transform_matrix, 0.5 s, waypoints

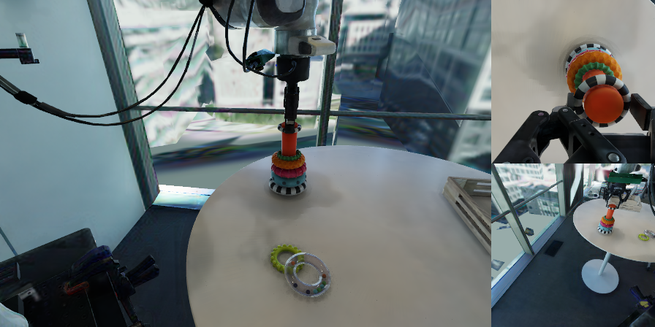R 677 11 188, -1 0 -100, 73 69 -1, 62. Camera 204 -418 428, 53 70 -48, 78 -62 -3
matrix: -0.685 0.728 -0.014 0.677 0.728 0.685 0.000 0.011 0.010 -0.010 -1.000 0.188; gripper: 0.062

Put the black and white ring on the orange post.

matrix: -0.685 0.728 0.002 0.681 0.728 0.685 -0.004 0.011 -0.004 -0.001 -1.000 0.179; gripper: 0.076
